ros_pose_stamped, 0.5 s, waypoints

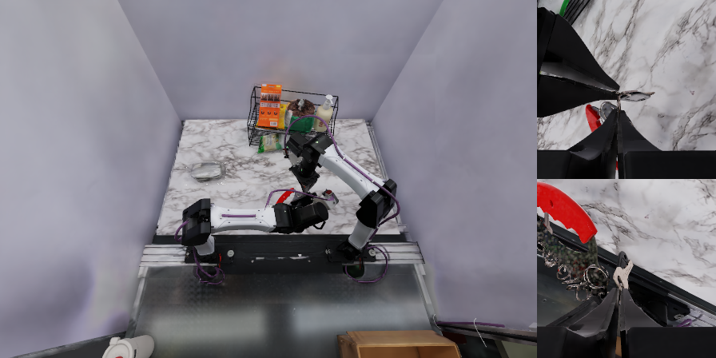R 215 -95 192, -1 11 -99, 53 -84 -10, 3. L 179 -91 195, 78 -43 -45, -62 -59 -52, 1. Camera -162 59 956, 49 -1 -87, -1 -100 1
right_pose: {position: {x: 0.2147, y: -0.0953, z: 0.1922}, orientation: {x: -0.960, y: -0.274, z: -0.009, w: 0.054}}
right_gripper: {position: 0.0032}
left_pose: {position: {x: 0.1794, y: -0.0907, z: 0.1947}, orientation: {x: -0.722, y: 0.453, z: -0.522, w: 0.030}}
left_gripper: {position: 0.0014}

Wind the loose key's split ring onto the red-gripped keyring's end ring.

right_pose: {position: {x: 0.2146, y: -0.0948, z: 0.1912}, orientation: {x: -0.960, y: -0.274, z: -0.007, w: 0.055}}
right_gripper: {position: 0.0000}
left_pose: {position: {x: 0.1803, y: -0.0922, z: 0.1958}, orientation: {x: -0.725, y: 0.446, z: -0.524, w: 0.027}}
left_gripper: {position: 0.0000}
